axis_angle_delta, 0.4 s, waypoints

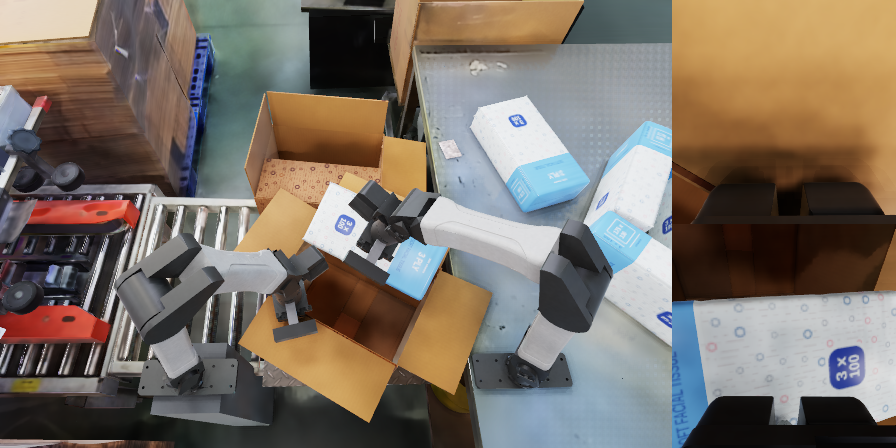R 311 -70 428, 34 14 -93, 45 84 29, 0. L 212 152 277, 6 -1 -100, -21 98 -2, 0. Camera -122 46 1212, 48 -1 -88, -2 -100 0

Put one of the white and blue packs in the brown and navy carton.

right position: -3.8 0.0 -3.2; rotation: -0.68 0.54 -0.49 3.2
left position: -1.9 2.0 -1.2; rotation: 0.65 0.76 0.06 5.7
